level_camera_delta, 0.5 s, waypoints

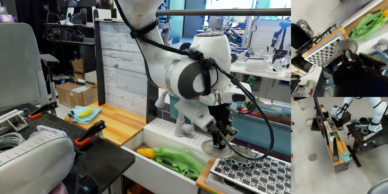R 231 381 508, 24 97 7, -40 3 92, 18. Camera 497, 0 40 92, 100 0 0

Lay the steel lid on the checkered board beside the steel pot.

R613500427503501500482
